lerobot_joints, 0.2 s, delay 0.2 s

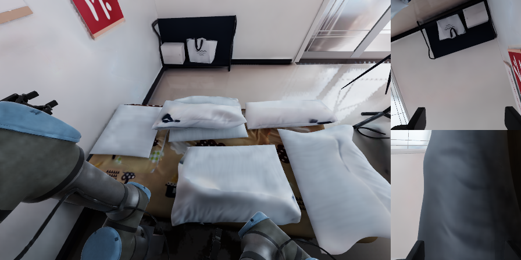R joints 49 -139 -132 -93 63 -88, 111 -70 119, 97 -25 4, 3 -1 -100, 87. L joints -7 -91 -97 -137 8 -19, 448 682 589, 97 -21 -9, 23 93 29, 88. Camera 68 -3 907, 62 11 -78, 12 -99 -5
{"right_j1.pos": 49.4, "right_j2.pos": -138.9, "right_j3.pos": -131.8, "right_j4.pos": -92.7, "right_j5.pos": 62.6, "right_j6.pos": -88.5, "right_grip.pos": 99, "left_j1.pos": -7.1, "left_j2.pos": -91.1, "left_j3.pos": -96.7, "left_j4.pos": -136.9, "left_j5.pos": 7.7, "left_j6.pos": -18.8, "left_grip.pos": 100}

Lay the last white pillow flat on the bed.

{"right_j1.pos": 49.4, "right_j2.pos": -138.9, "right_j3.pos": -131.8, "right_j4.pos": -92.7, "right_j5.pos": 62.6, "right_j6.pos": -88.5, "right_grip.pos": 100, "left_j1.pos": -29.2, "left_j2.pos": -93.5, "left_j3.pos": -107.7, "left_j4.pos": -138.0, "left_j5.pos": -16.7, "left_j6.pos": -45.3, "left_grip.pos": 100}
